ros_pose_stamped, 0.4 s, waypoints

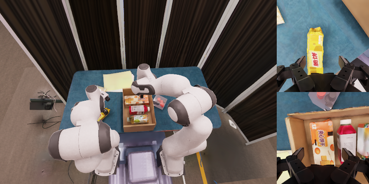R 454 -12 169, 0 0 -100, -100 0 0, 85. L 294 306 133, 0 -1 -100, -60 -80 1, 76. Camera -196 33 1198, 54 -1 -84, 1 -100 2
right_pose: {position: {x: 0.4535, y: -0.0122, z: 0.1686}, orientation: {x: -0.706, y: 0.709, z: -0.001, w: 0.001}}
right_gripper: {position: 0.0850}
left_pose: {position: {x: 0.2936, y: 0.3059, z: 0.1333}, orientation: {x: 0.949, y: -0.314, z: 0.001, w: 0.005}}
left_gripper: {position: 0.0756}

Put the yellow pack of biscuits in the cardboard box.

right_pose: {position: {x: 0.4516, y: -0.1598, z: 0.2053}, orientation: {x: -0.563, y: 0.826, z: 0.001, w: 0.000}}
left_pose: {position: {x: 0.2966, y: 0.3355, z: 0.0968}, orientation: {x: 0.949, y: -0.315, z: 0.002, w: 0.002}}
left_gripper: {position: 0.0755}
